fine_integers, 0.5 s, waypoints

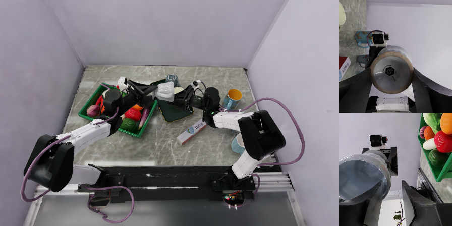R 334 -17 225, 41 91 -3, -4 -2 -100, 35. L 342 58 271, 70 -71 -2, 2 -1 100, 68. Camera -124 9 863, 51 -2 -86, -1 -100 2
33395,-1673,22490,-15698,3606,-3020,3549,34188,5834,27130,15033,6246,5966,6775

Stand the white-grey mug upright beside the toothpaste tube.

34325,-1141,23059,-15537,3681,-3322,0,34198,5876,27060,15069,6263,5972,2601
